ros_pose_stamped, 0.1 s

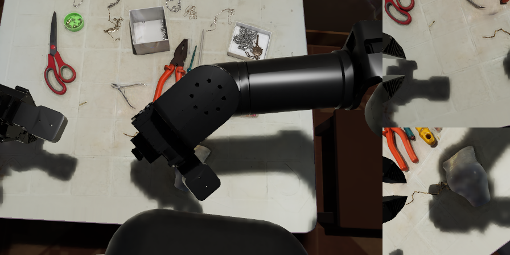R 288 92 124, 18 18 -97, -71 71 0, 18. L 296 341 127, -1 1 -100, -95 31 1, 24. Camera 144 7 863, 22 1 -97, 5 -100 0
right_pose: {position: {x: 0.2880, y: 0.0925, z: 0.1235}, orientation: {x: -0.378, y: 0.917, z: 0.049, w: 0.116}}
right_gripper: {position: 0.0177}
left_pose: {position: {x: 0.2960, y: 0.3407, z: 0.1272}, orientation: {x: -0.588, y: 0.809, z: 0.006, w: 0.000}}
left_gripper: {position: 0.0242}

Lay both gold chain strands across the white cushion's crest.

right_pose: {position: {x: 0.2886, y: 0.0646, z: 0.1373}, orientation: {x: -0.378, y: 0.917, z: 0.048, w: 0.120}}
right_gripper: {position: 0.0282}
left_pose: {position: {x: 0.2959, y: 0.3406, z: 0.1271}, orientation: {x: -0.588, y: 0.809, z: 0.006, w: 0.000}}
left_gripper: {position: 0.0244}
